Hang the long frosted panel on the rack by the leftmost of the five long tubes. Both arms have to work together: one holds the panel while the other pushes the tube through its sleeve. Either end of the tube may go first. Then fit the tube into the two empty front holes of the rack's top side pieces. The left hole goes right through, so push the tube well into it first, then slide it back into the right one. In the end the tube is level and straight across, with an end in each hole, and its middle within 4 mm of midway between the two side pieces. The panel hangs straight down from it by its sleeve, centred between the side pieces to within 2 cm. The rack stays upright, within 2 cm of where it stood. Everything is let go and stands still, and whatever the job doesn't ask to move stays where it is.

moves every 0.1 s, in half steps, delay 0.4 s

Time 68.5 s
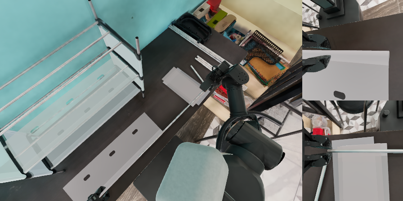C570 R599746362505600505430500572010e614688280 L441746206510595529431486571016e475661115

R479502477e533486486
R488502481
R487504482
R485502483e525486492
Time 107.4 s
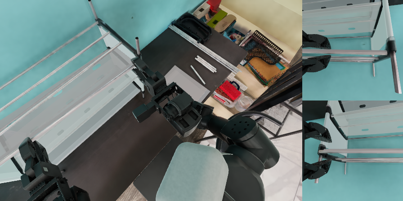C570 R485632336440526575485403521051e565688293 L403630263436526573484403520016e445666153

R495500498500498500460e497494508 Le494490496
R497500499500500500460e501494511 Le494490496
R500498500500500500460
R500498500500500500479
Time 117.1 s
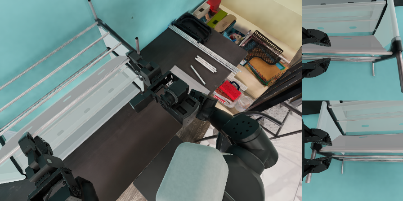C570 R479630343436526572483403519032e568682303 L404629267432526569482403518032e437654157

R500500500500500500510 L500500500500500500510
hold
hold
hold
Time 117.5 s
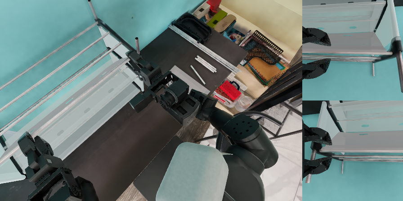C570 R479630343436526572483403519039e568682303 L404629267432526569482403518039e437654157

hold
R504502496500500500515 L506502495500500500515
R510504488500500500515 L513504489500500500515
R516508483500500500513 L516508483500500500513
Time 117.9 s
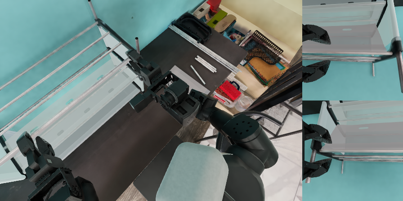C570 R479630343436526572483403519045e568682303 L404629267432526569482403518046e437654157

R520510481499500498506 L520510481500500500506
R521512479 L520510481
R519512479500500500505e513518478 L520514481499500498505
R517516480e516520474 L520514481
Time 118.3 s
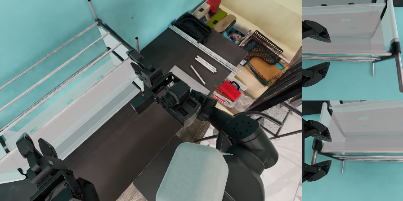C570 R481630342436525572483403519058e568683302 L405630265432525569482403518059e437654156

R520516481 L521516483
R520514481 L520516481
R518516482 L518516482
R514516484 L517514485
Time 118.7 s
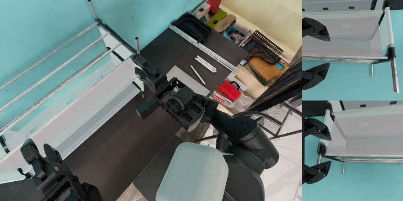C570 R485632338436526572483403519064e571685299 L409631261432525569482403517064e438654153

R515512486e513516476 L515512486
R515510486e510516475 L513510487
R514508488 L513510487
R511506490 L513510489
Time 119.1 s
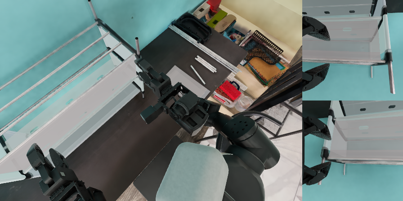C570 R488634335436525572483403519066e574687296 L413634258432525569482403517066e439653150

R510506488 L511508490
R510508488 L509506491e509512491
R509508491 L509506491e510514493
R507506492 L507504492
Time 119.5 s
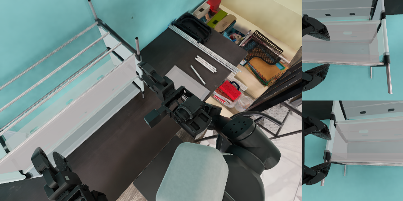C570 R491636332436526572483403519066e576690293 L415635255432525569482403517066e440653148

R507506492e504508482 L508504494
R505506493e504510482 L505502493
R507504496 L506504495
R507502496 L506504495
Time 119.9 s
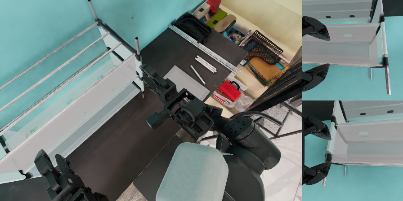C570 R493636330436526572483403519066e578691291 L417636253432526569482403518066e441655146

R506504495 L506506495
R506504495 L506506495e510514493
R506504495 L506504495e511514495
R506504495 L505502493
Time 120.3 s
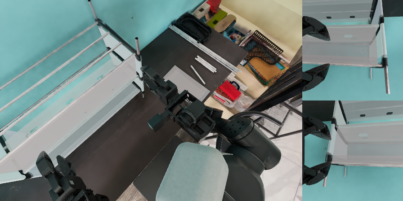C570 R494637329436526572483403519066e579692289 L418636252432525569482403517066e441655146

R505506493 L506502495
R505506493 L505502493
R505504493 L506504495
R504502496 L504502496
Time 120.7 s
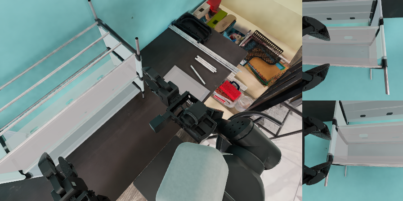C570 R495637328436526572483403519066e580692288 L420637251432526569481403518066e443657145

R504502498e503504487
Re501504488 Le507510496
Le507510496
hold
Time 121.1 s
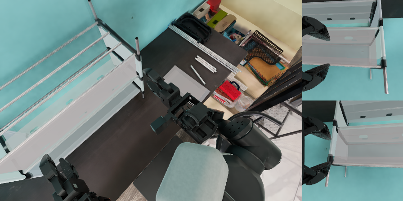C570 R496638327436526572483403519066e581693287 L421637250432525569482403517066e443657144

hold
hold
hold
hold
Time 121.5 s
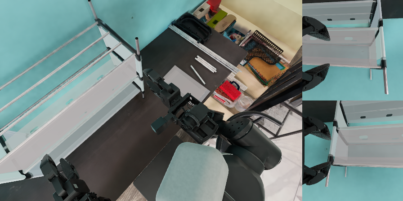C570 R496638327436526572483403519066e581693286 L421638250432526569481403518066e444658144

hold
hold
hold
hold
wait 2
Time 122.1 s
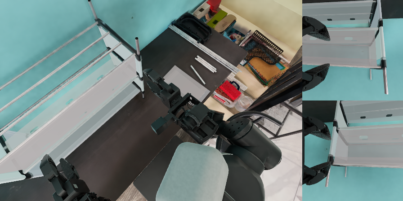C570 R496638327436526572483403519066e581693286 L421638250432526569481403518066e444658144

hold
hold
hold
hold
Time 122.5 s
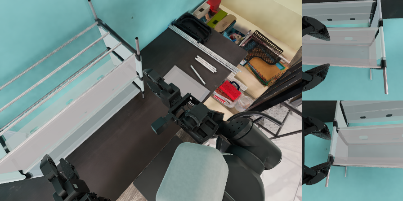C570 R496638327436526572483403519066e581693286 L421638250432526569481403518066e444658144

done
